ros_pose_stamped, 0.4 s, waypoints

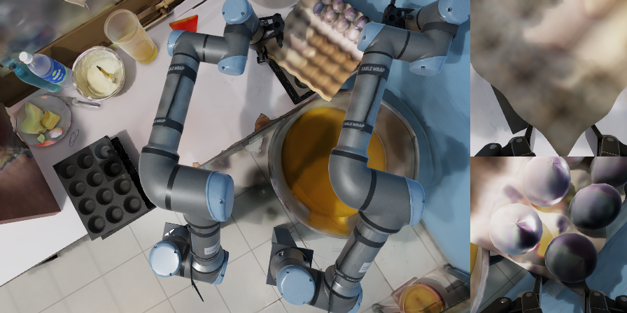R 866 -381 191, 18 25 -95, 98 -2 18, 42. L 767 2 184, 8 -25 -96, -96 -28 0, 59. Camera 315 -57 1256, 6 10 -99, 17 -98 -8
right_pose: {position: {x: 0.8660, y: -0.3808, z: 0.1912}, orientation: {x: -0.697, y: -0.700, z: -0.154, w: 0.026}}
right_gripper: {position: 0.0417}
left_pose: {position: {x: 0.7667, y: 0.0016, z: 0.1841}, orientation: {x: 0.794, y: -0.593, z: 0.107, w: 0.080}}
left_gripper: {position: 0.0594}

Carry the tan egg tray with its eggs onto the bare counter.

right_pose: {position: {x: 0.8671, y: -0.3737, z: 0.1925}, orientation: {x: -0.695, y: -0.703, z: -0.153, w: 0.027}}
right_gripper: {position: 0.0420}
left_pose: {position: {x: 0.7656, y: -0.0037, z: 0.1865}, orientation: {x: 0.795, y: -0.592, z: 0.106, w: 0.080}}
left_gripper: {position: 0.0598}
